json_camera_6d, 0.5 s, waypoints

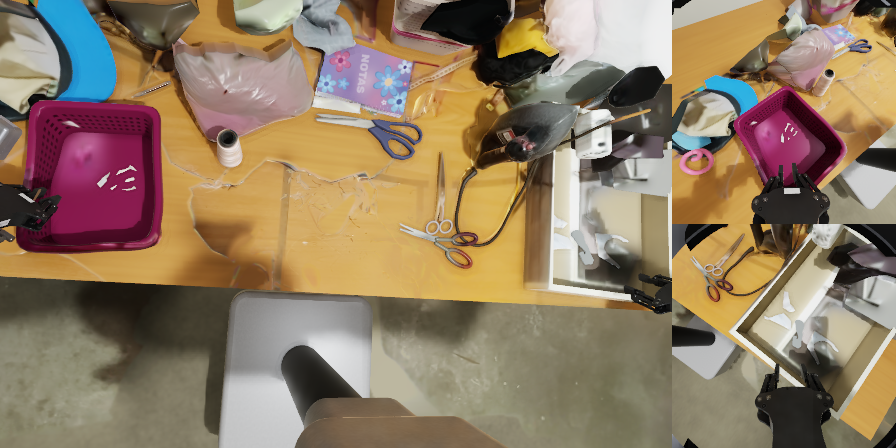R 639 129 869, -41 -25 88, 84 -48 25, 39. L -445 -41 632, 6 -27 96, 81 58 11, 16. Camera 862, 22 -12 -97
{"right": {"position": [0.639, 0.129, 0.869], "rotation": [-0.361, -0.838, -0.409, 0.837, -0.485, 0.254], "gripper": 0.039}, "left": {"position": [-0.445, -0.041, 0.632], "rotation": [0.589, -0.769, -0.249, 0.806, 0.581, 0.110], "gripper": 0.016}}

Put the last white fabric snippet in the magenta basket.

{"done": true}
